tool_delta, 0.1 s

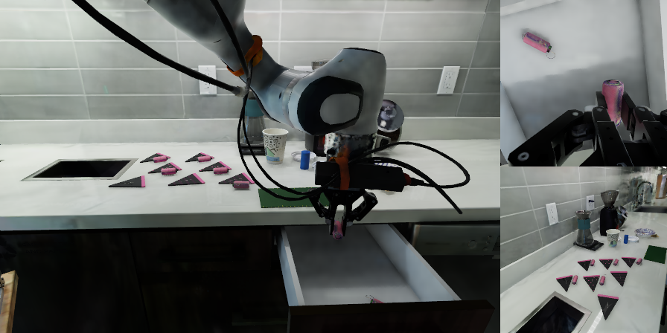R 185 337 478, 2 100 2, -98 1 20, 19. Camera 351, 0 38 93, 100 0 0

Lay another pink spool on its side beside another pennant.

R498543461498502515481
